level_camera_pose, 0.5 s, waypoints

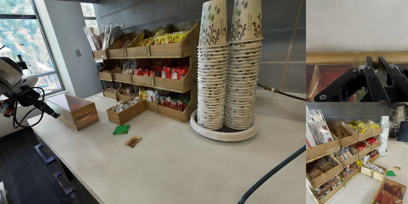R -523 280 658, 29 88 38, -78 -1 62, 17. Camera 329, -5 38 92, 99 12 0
R369570414529588538422499562017

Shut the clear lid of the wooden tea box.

R366570406529589536422500563000
